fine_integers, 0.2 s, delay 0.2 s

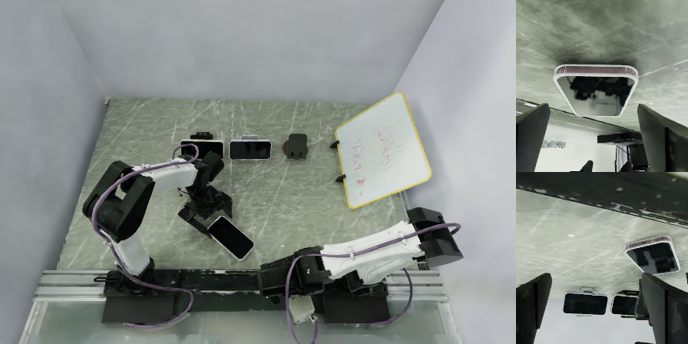R 43 -90 89, 26 8 -96, -33 94 -1, 87. L 176 98 40, -18 -19 -97, 76 -65 -2, 87. Camera -199 26 965, 52 -5 -85, -1 -100 5
4314,-8956,8909,-4842,28257,543,8720,17577,9763,3980,27454,12685,-3754,8677

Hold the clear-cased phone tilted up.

4300,-8963,8897,-4846,28266,539,8720,17732,9666,3862,27434,12609,-3694,8720
